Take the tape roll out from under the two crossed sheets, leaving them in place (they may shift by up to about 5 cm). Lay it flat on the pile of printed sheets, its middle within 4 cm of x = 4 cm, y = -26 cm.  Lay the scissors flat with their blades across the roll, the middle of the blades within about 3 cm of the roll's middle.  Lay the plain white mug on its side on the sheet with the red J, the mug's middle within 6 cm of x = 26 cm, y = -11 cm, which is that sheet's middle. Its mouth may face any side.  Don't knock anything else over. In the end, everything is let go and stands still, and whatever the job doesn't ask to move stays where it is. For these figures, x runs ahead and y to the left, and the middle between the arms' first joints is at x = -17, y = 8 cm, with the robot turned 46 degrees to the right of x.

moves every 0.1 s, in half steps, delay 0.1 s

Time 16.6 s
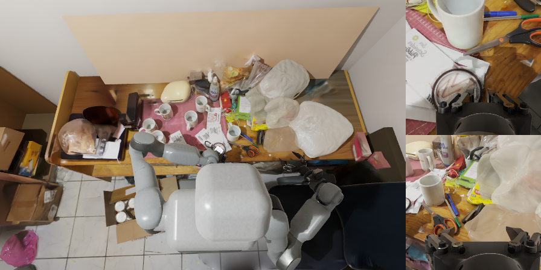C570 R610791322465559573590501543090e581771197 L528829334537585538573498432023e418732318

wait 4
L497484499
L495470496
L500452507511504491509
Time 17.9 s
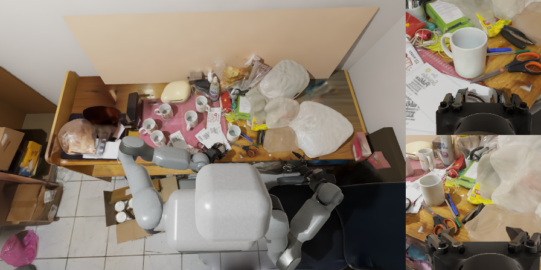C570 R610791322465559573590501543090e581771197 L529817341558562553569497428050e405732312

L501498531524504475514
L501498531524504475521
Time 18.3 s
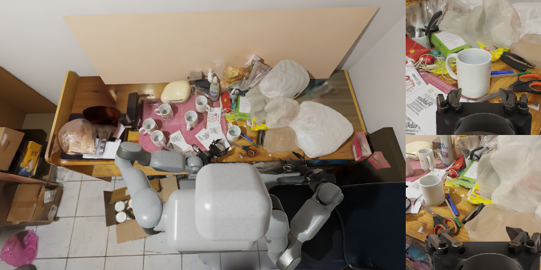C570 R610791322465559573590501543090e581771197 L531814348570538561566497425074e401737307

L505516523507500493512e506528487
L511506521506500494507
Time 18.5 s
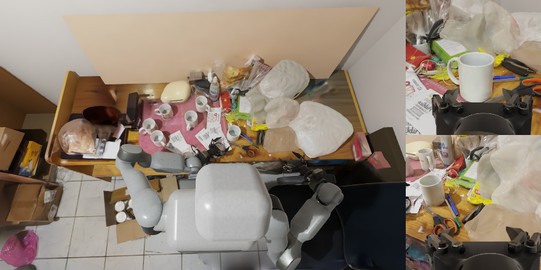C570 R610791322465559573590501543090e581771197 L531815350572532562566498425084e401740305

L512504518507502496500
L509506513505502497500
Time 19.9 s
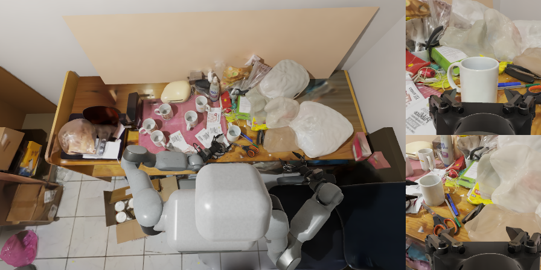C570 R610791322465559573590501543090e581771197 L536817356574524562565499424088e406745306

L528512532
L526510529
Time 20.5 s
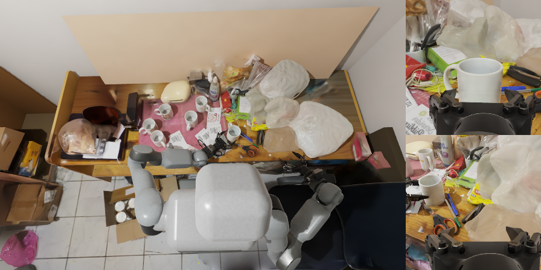C570 R610791322465559573590501543090e581771197 L542819363574524562565499424088e413748307

L511506510
L508506509
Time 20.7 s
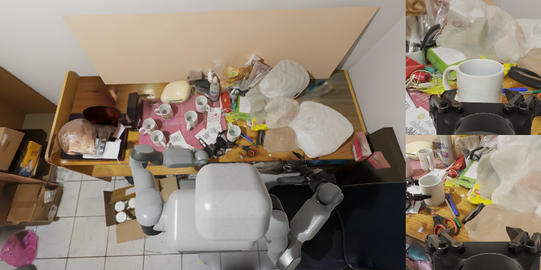C570 R610791322465559573590501543090e581771197 L544820364574524562565499424088e414749308

L508506509
L508504509
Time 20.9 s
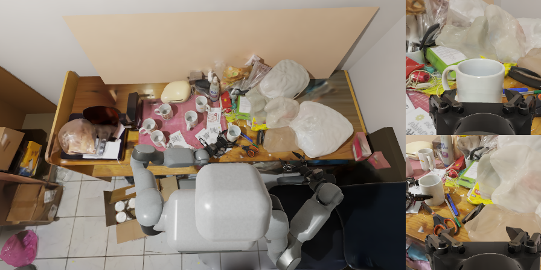C570 R610791322465559573590501543090e581771197 L545820365574524562565499424088e415749308

L509504506
L506504506
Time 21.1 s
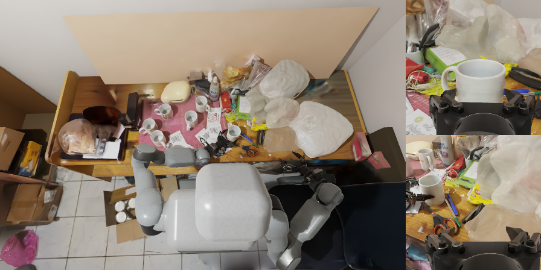C570 R610791322465559573590501543090e581771197 L546820366574524562565499424088e416749308

L504502502499500498460
L500502500499500498460
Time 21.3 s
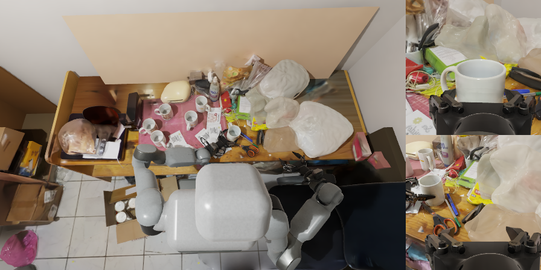C570 R610791322465559573590501543090e581771197 L546820366574524562565499424085e417749308

L499502498500500500460
L499502498500500500460
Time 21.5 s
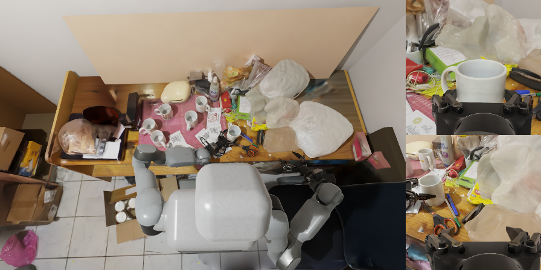C570 R610791322465559573590501543090e581771197 L546820366574524563565498424082e417750308

L499502498500500500460
hold
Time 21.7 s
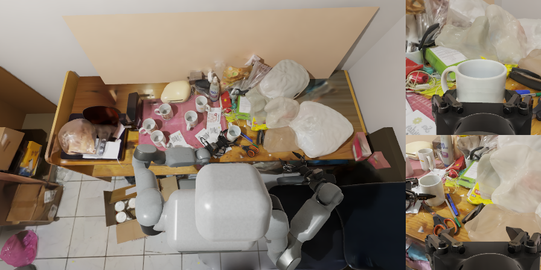C570 R610791322465559573590501543090e581771197 L546820366574524563565498424082e417749308

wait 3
L499486498499502503490
L499472498497502507490
L490450499493506514490
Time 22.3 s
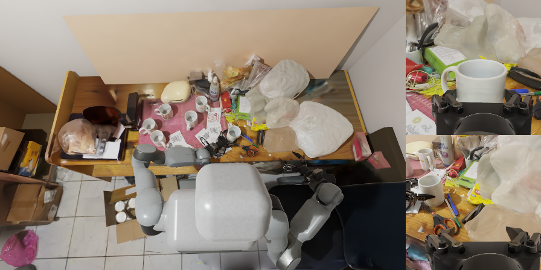C570 R610791322465559573590501543090e581771197 L546820365574526562564499423082e416748309

L481428500490512521490
L473424499492514524490
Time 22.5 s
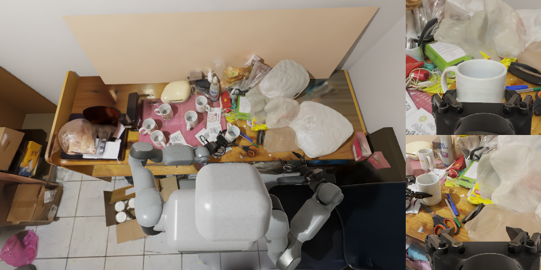C570 R610791322465559573590501543090e581771197 L542816364573538557561500421082e411741311

L463434495490514525490e453430509
L452456488489514527490e451440498
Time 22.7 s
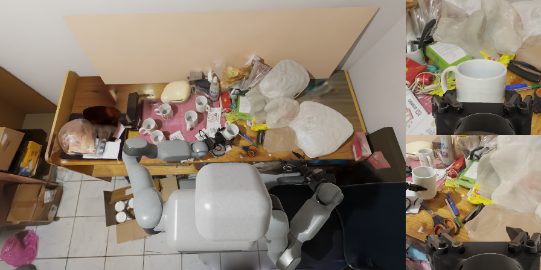C570 R610791322465559573590501543090e581771197 L538813364572545553558503419082e408735312

L444462491491512523490
L465470497495508515490
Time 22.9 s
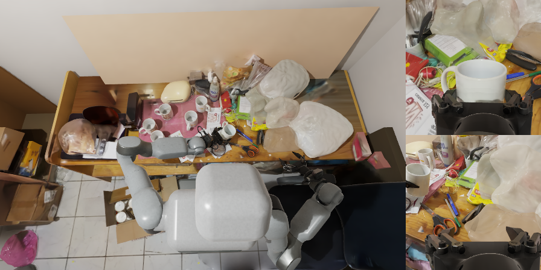C570 R610791322465559573590501543090e581771197 L532810362569555547554504416082e403729312

L462480496495508515490
L446488487492510517490
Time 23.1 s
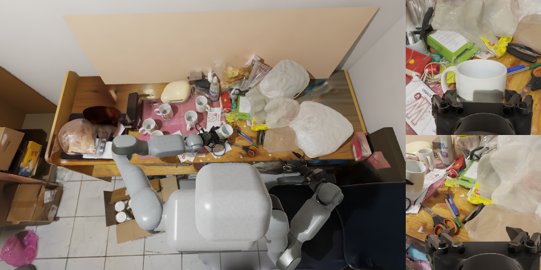C570 R610791322465559573590501543090e581771197 L528809361566561544551505414082e400725312

L443486497494508516490
L446486495495508518490
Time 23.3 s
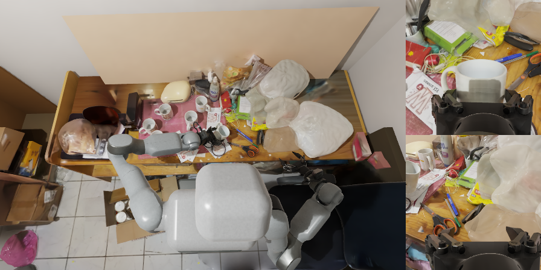C570 R610791322465559573590501543090e581771197 L521809359563567539548506413082e397720311

L441488491493510519490
L438488493493510519490
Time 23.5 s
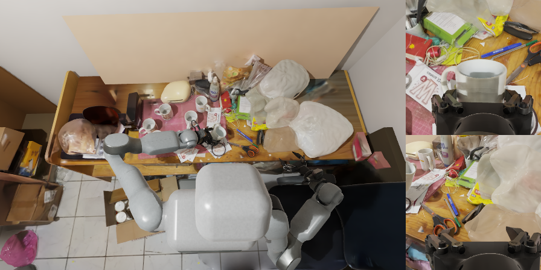C570 R610791322465559573590501543090e581771197 L515809358560572535545506411082e395716310

L435488495495508518490
L437488491495508518490
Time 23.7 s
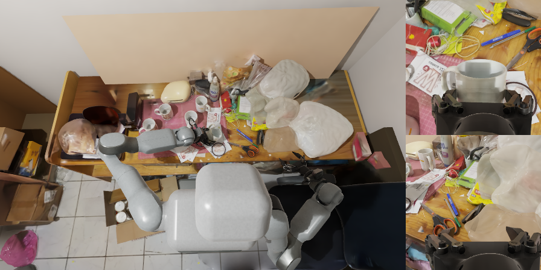C570 R610791322465559573590501543090e581771197 L507809356555578530541506409082e392712309

L434490491493508519490e492434498
L435490492493510519490e498426501
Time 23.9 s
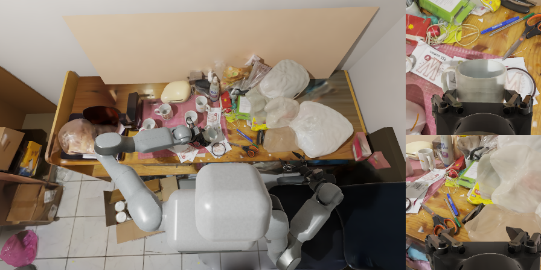C570 R610791322465559573590501543090e581771197 L500809354551582526539506408082e391707308

L430490496494510520490
L430492496494508520490
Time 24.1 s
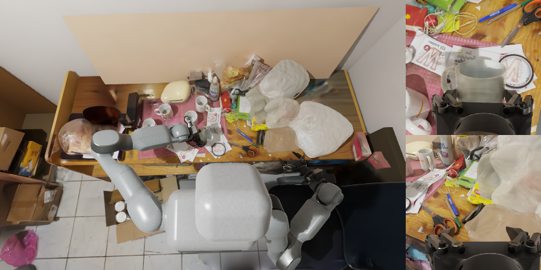C570 R610791322465559573590501543090e581771197 L493809353545586522535505406082e390701309

L432492494493508522490
L431492493493510522490e515430505
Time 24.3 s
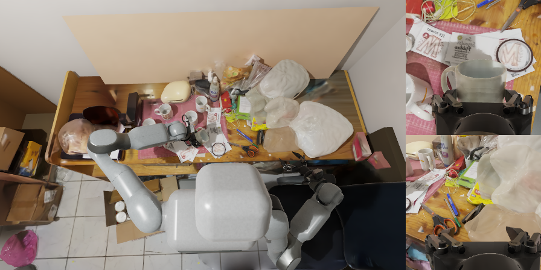C570 R610791322465559573590501543090e581771197 L485809351539590517531504405082e390696308

L437492498493508519490e522426507
L432492499493510522490
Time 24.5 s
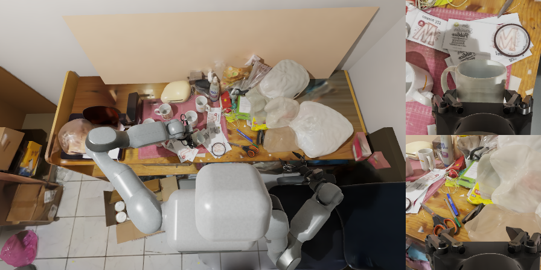C570 R610791322465559573590501543090e581771197 L478809349533594512528503404082e391690308

L430494496492510524490
L447494499494508520490
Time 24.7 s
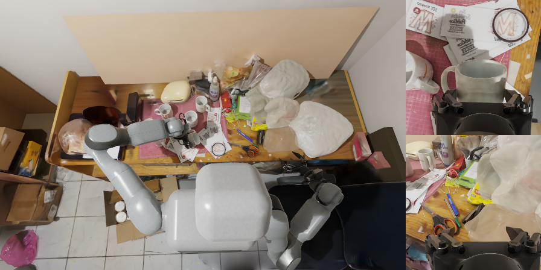C570 R610791322465559573590501543090e581771197 L471809348525596508524501403082e393685309

L450502500493510522490e549444520
L441510498490512525490e569440529
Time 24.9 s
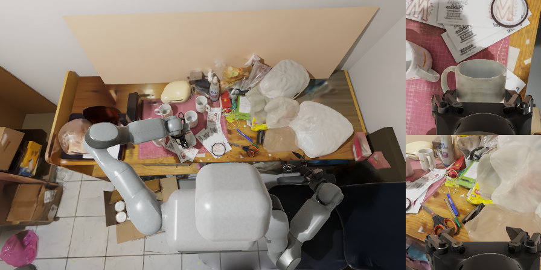C570 R610791322465559573590501543090e581771197 L466810347518598504521500402082e396681310

L456504505496506519490
L468514506497506517490
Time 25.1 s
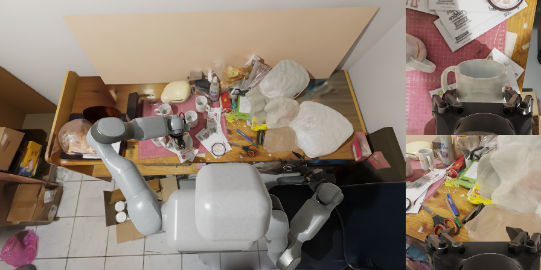C570 R610791322465559573590501543090e581771197 L460811346510599499517498401082e402676313

L475526502493508519490e571482532
L474530500492508520490e583482536
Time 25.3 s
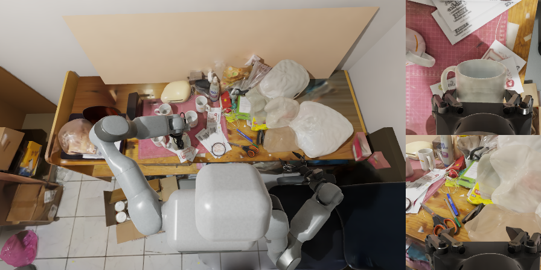C570 R610791322465559573590501543090e581771197 L457814345503600496514496401082e409674316

L482512505496504512490
L490510511498504511490
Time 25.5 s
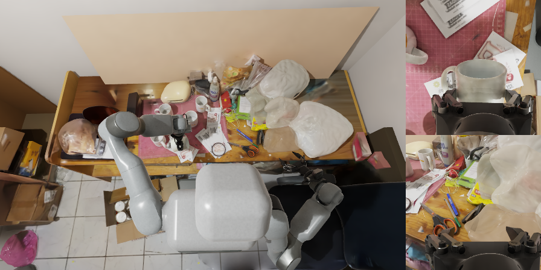C570 R610791322465559573590501543090e581771197 L455816345498600494512494401082e415674319

L494516506496506512490e569492522
L496518505496506512490e576490522
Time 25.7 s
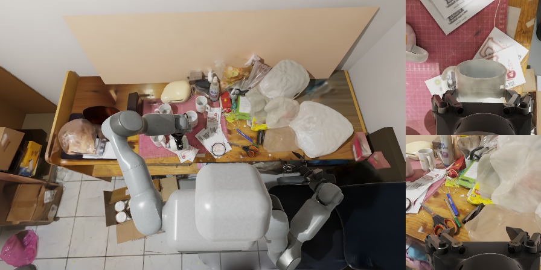C570 R610791322465559573590501543090e581771197 L454817345494600492511493401082e419673320

L489512509498504511490
L494508509498502508490
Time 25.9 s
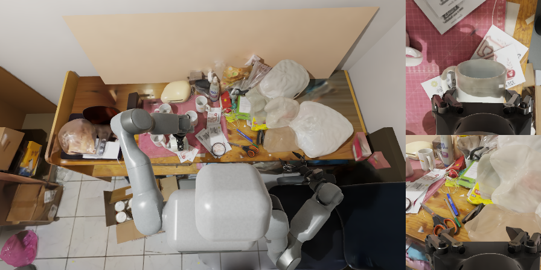C570 R610791322465559573590501543090e581771197 L454819345490599491510492401082e426673322

L497508502498504508490
L498508504496506512490e555502512
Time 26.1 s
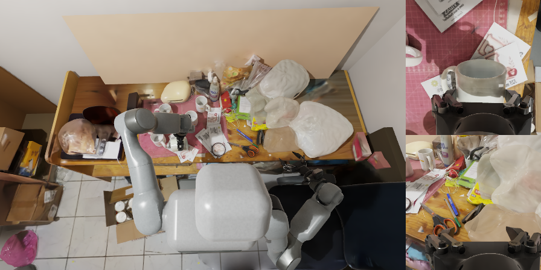C570 R610791322465559573590501543090e581771197 L453820345487599490509491401082e429674323

L499508506495506515490e566506514
L499508510495506515490
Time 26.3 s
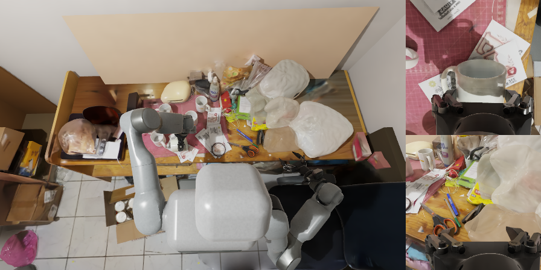C570 R610791322465559573590501543090e581771197 L453821344482598488507489401082e434675325

L497504507497504509490
L497500507
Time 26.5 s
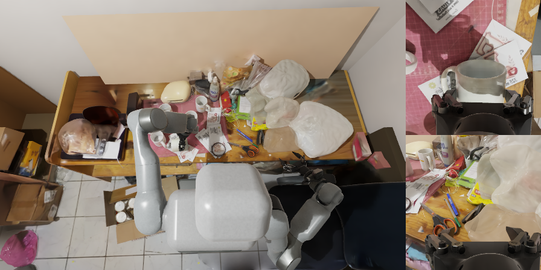C570 R610791322465559573590501543090e581771197 L453822345478597486506487401082e439676326

L496500505
L498500504
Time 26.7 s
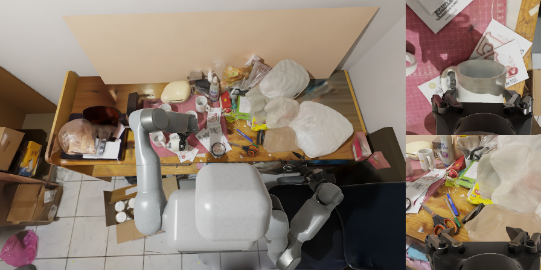C570 R610791322465559573590501543090e581771197 L453822345477596486506487401082e440676326

L498500504
L498500504
L498500504
L498500504
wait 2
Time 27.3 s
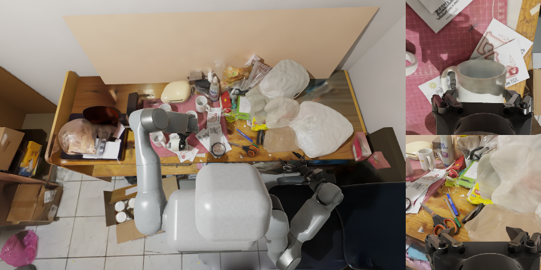C570 R610791322465559573590501543090e581771197 L453822345477596486505487401082e440676326

hold
hold
L500500500500500500514
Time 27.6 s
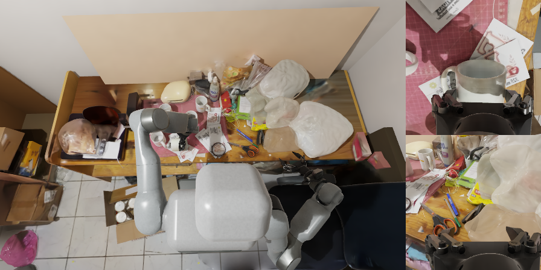C570 R610791322465559573590501543090e581771197 L453822345477596486505487401082e440676326

L500498500500500500507
L500498500500500500506
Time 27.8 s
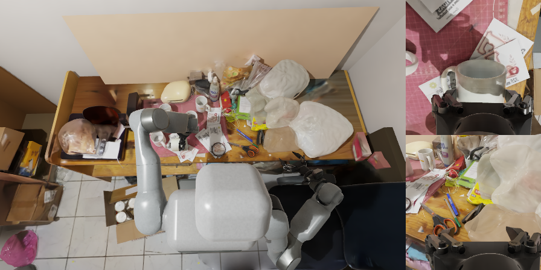C570 R610791322465559573590501543090e581771197 L452822346476596487505488401084e440676326

L503498498
L503500498
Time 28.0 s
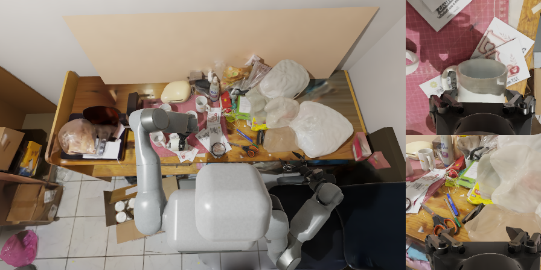C570 R610791322465559573590501543090e581771197 L452822346476596487505488401088e440676326

L503500498
hold
L504490499
L506482501
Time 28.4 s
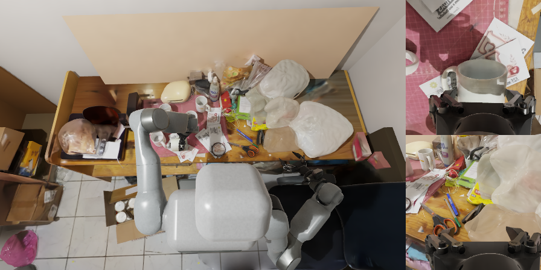C570 R610791322465559573590501543090e581771197 L452822345476596487505487401088e440676326

L510462505
L514448507
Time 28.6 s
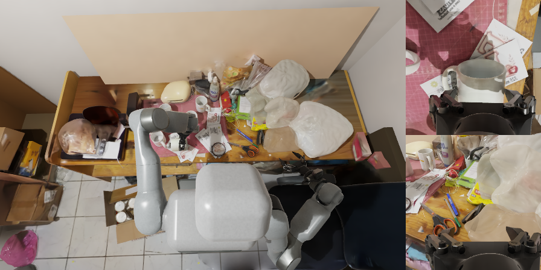C570 R610791322465559573590501543090e581771197 L453819346476596486506487401088e441674325

L518432510
L518422510
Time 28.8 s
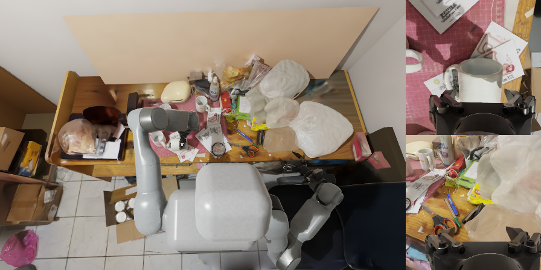C570 R610791322465559573590501543090e581771197 L455814346476596486506487401088e441670324

L515420509
L514424507e491450475
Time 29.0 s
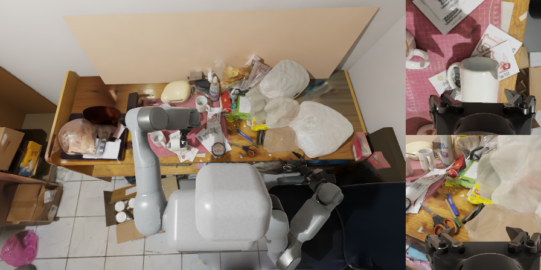C570 R610791322465559573590501543090e581771197 L456806347477596486506487401088e441664321

L508444505e490464480
L507464503
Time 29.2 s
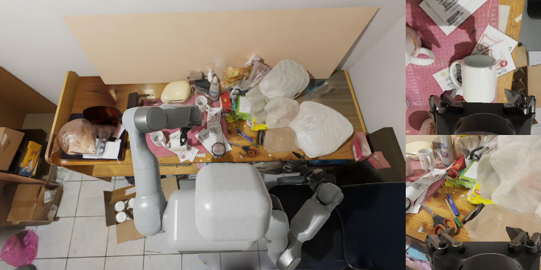C570 R610791322465559573590501543090e581771197 L458799348476596486506487401088e441659319

L502484499
L501494502
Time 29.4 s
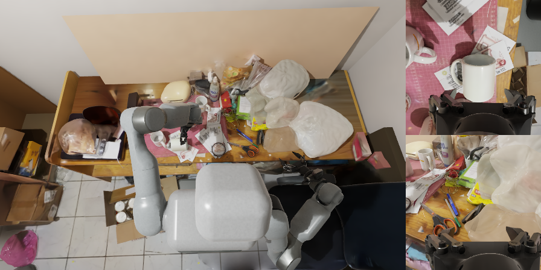C570 R610791322465559573590501543090e581771197 L458796348477596486506487401088e441657318

L500500500
hold
